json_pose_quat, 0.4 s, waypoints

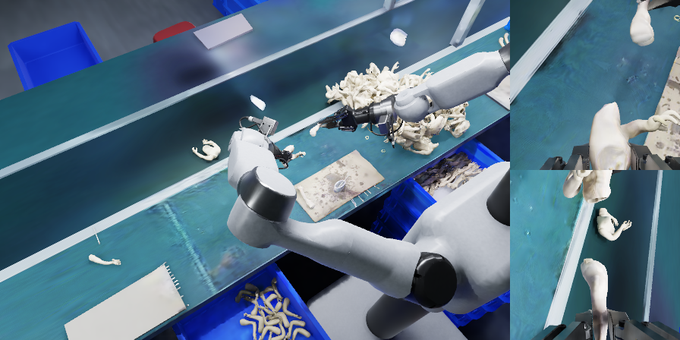R 566 -38 180, 62 60 -50, 46 24 85, 12. L 538 123 151, 19 -61 -77, -90 -43 11, 31. Camera -40 591 1137, 49 -29 -82, -53 -85 -2
{"right": {"position": [0.566, -0.038, 0.180], "rotation": [0.160, 0.399, 0.770, 0.472], "gripper": 0.012}, "left": {"position": [0.538, 0.123, 0.151], "rotation": [0.224, 0.806, -0.487, 0.253], "gripper": 0.031}}

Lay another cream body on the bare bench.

{"right": {"position": [0.527, -0.057, 0.131], "rotation": [0.076, 0.500, 0.743, 0.439], "gripper": 0.000}, "left": {"position": [0.523, 0.196, 0.165], "rotation": [0.128, 0.768, -0.519, 0.354], "gripper": 0.000}}
